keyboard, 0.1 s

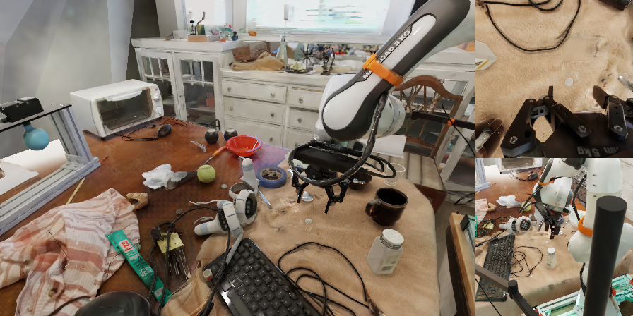R 203 454 493, -14 96 -22, -85 0 53, 72. Camera 506, -1 52 86, 100 1 0

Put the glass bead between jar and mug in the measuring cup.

> a1 f1 x4
